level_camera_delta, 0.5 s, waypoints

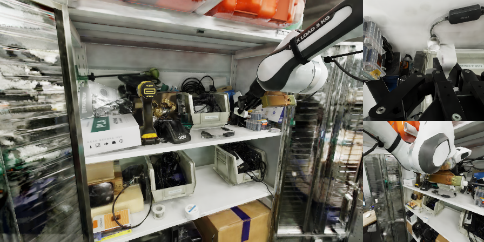R 256 114 741, -25 73 64, -93 1 -38, 17. Camera 541, 0 21 98, 100 -1 0

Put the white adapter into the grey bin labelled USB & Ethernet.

R440475505508493504483
